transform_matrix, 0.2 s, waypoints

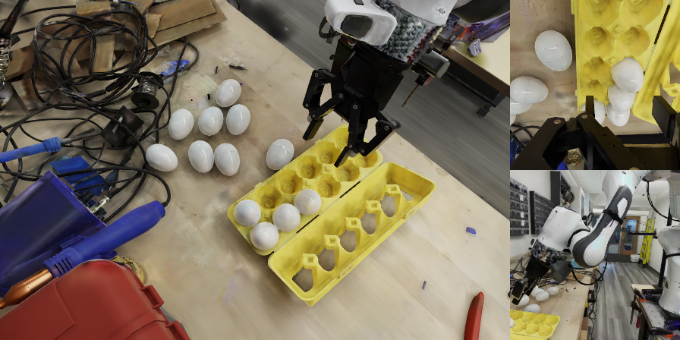R 641 182 128, 47 3 -88, 2 100 4, 60. Camera 909 320 603, -31 -34 -89, -74 67 0
matrix: -0.882 0.022 0.470 0.641 0.039 0.999 0.027 0.182 -0.469 0.042 -0.882 0.128; gripper: 0.060

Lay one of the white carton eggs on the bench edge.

matrix: -0.859 0.037 0.511 0.657 0.046 0.999 0.005 0.189 -0.510 0.028 -0.860 0.125
